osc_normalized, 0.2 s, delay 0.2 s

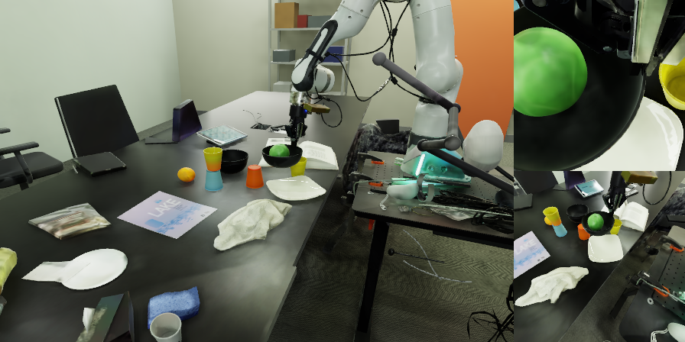R 495 -44 169, 5 20 -98, -36 -91 -20, 3. Camera 98 1264 614, 37 -85 -38, -92 -39 -1

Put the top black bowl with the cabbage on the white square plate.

[-0.089, 0.021, -0.085, 0.000, 0.000, 0.019, 1.00]
